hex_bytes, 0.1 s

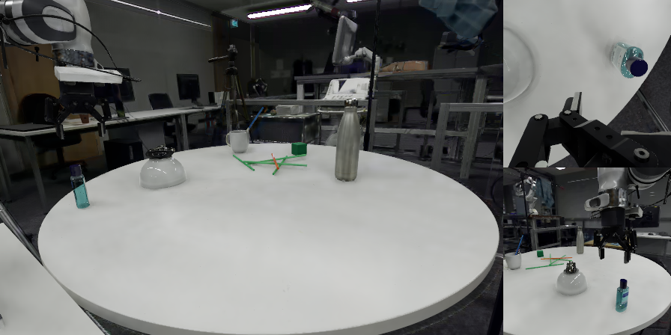R -454 121 735, -4 100 -5, -70 -7 -71, 87. Camera 300, -1 28 96, 100 3 0

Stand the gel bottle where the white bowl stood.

80F826816803809821000
